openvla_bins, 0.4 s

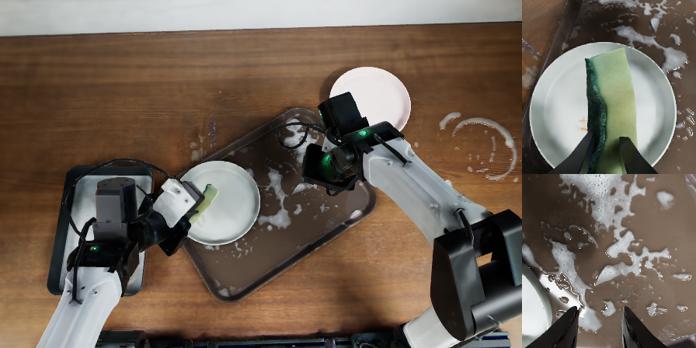R 103 7 870, -30 22 93, 93 26 24, 32. L -131 71 825, 54 -22 81, 69 67 -27, 17. Camera 894, 0 -35 -93

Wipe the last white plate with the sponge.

93 151 119 129 127 120 90 128 128 128 128 128 128 0
